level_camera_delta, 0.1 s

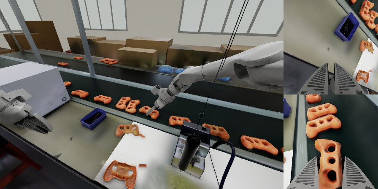R 66 559 645, -44 85 28, 61 5 79, 81. L -452 440 369, 41 91 11, 90 -42 13, 19. Base. Camera 579, 0 54 84, 100 0 0

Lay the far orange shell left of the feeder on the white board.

R500500500500500500471 L500500500500500500502 B500500500
